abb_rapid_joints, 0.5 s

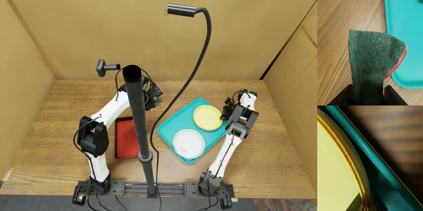R joints -30 144 119 -77 -23 -26, 414 -415 27, 5 41 -91, -9 -91 -41, 6. L joints -25 106 94 -48 13 24, 402 17 200, 32 -42 -85, -81 -59 -2, 31. Camera -163 -40 994, 57 2 -82, 2 -100 -2
T_ROB_R: MoveAbsJ [-29.9,144.0,119.0,-76.6,-22.6,-25.6], vmax, fine, tool0;
T_ROB_R: g_MoveTo 5.9;
T_ROB_L: MoveAbsJ [-25.3,106.2,93.5,-48.4,13.4,23.8], vmax, fine, tool0;
T_ROB_L: g_MoveTo 30.7;

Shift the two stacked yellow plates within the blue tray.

T_ROB_R: MoveAbsJ [-29.0,143.9,118.0,-76.8,-23.2,-24.5], vmax, fine, tool0;
T_ROB_R: g_MoveTo 0.0;
T_ROB_L: g_MoveTo 0.0;
